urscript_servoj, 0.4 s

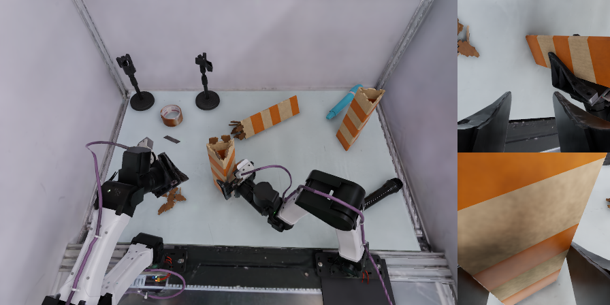R joints 61 112 35 75 17 1, 272 79 96, 72 69 -4, 69 -72 1, 73. L joints -11 43 50 -53 7 -41, 195 220 201, 65 -27 -71, 25 -80 54, 44. Camera -184 21 963, 53 6 -85, 4 -100 -4
servoj([1.0703, 1.9634, 0.6114, 1.3051, 0.2997, 0.0163]) # right
rq_move(38) # right
servoj([-0.1935, 0.7496, 0.8656, -0.9325, 0.1266, -0.7239]) # left
rq_move(126) # left

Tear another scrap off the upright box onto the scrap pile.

servoj([1.0682, 1.9693, 0.6090, 1.2625, 0.2992, 0.0164]) # right
rq_move(56) # right
servoj([-0.7176, 1.1315, 1.5603, -1.4167, -0.3343, -1.4394]) # left
rq_move(124) # left
